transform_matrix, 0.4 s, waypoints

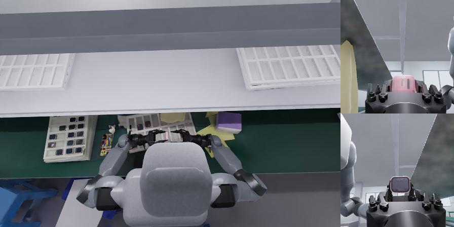R 300 -31 288, 1 90 44, 100 0 -1, 63. L 299 3 318, 0 -90 44, -100 0 0, 50. Camera 6 -33 1343, 39 1 -92, -2 -100 -2
right matrix: 0.012 1.000 0.006 0.300 -0.443 0.000 0.896 -0.031 0.896 -0.013 0.443 0.288; gripper: 0.063
left matrix: -0.002 -1.000 0.002 0.299 0.438 -0.002 -0.899 0.003 0.899 -0.001 0.438 0.318; gripper: 0.050

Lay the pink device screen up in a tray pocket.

right matrix: 0.014 1.000 0.001 0.298 -0.442 0.005 0.897 -0.007 0.897 -0.013 0.442 0.301; gripper: 0.064
left matrix: -0.002 -1.000 0.002 0.299 0.438 -0.003 -0.899 0.003 0.899 -0.001 0.438 0.318; gripper: 0.038
